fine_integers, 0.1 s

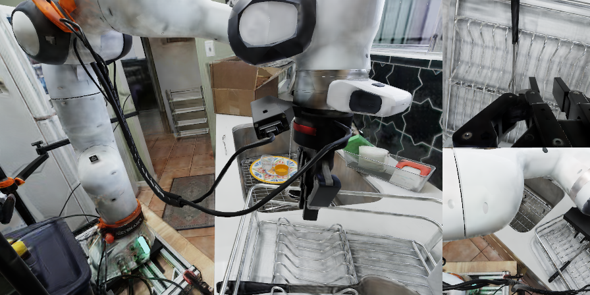R 157 -530 431, -15 1 -99, 79 60 -11, 24. Camera -124 -642 697, 61 66 -44, 69 -72 -12
15736,-53043,43079,-13342,-26850,812,2420

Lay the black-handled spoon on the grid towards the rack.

13627,-55558,39420,-13319,-26549,1077,2482
